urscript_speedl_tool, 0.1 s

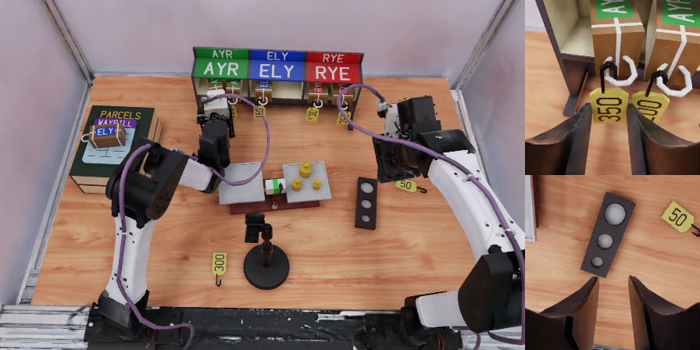R 278 797 468, -9 88 47, 98 -1 20, 30. L -125 876 703, -10 9 99, 99 -1 10, 31. Camera 965, 0 86 50, 100 0 0

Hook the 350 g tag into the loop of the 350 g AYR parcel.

speedl(in_tool([0.000, 0.000, 0.000, 0.00, 0.00, 0.00]), a=5) # right
rq_move(172) # right
speedl(in_tool([0.000, 0.000, 0.000, 0.00, 0.00, 0.00]), a=5) # left
rq_move(201) # left
